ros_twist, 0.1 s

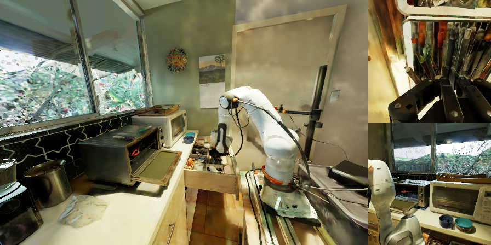R 354 -413 -143, 4 -31 -95, 99 13 0, 11. Camera 239 658 480, 36 -91 -23, -93 -36 -5

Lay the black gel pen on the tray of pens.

twist: {linear: {x: 0.000, y: 0.000, z: 0.000}, angular: {x: 0.00, y: 0.00, z: 0.00}}
gripper: {position: 0.000}
